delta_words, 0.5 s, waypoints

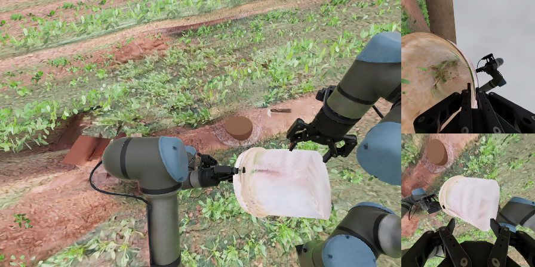R 243 521 286, -18 98 -9, 91 13 -39, 87. L 75 676 318, 87 -48 -8, -48 -88 -1, 12. Camera 909, -9 80 59, 99 12 0

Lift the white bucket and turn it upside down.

R down 56 near 3 tipaway 1 ccw 2 tipleft 2 open 1 L down 3 tipaway 0 close 11
